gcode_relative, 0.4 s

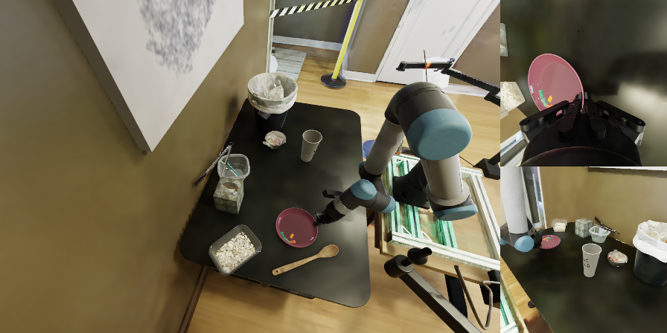R 369 250 29, 37 20 -91, -82 -39 -42, 4. Camera 515 747 985, 20 -59 -79, -95 -32 -1

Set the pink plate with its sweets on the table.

G91 G1 X0.4 Y0.1 Z0.1 A0.5 B0.1 C0.0 S16.6
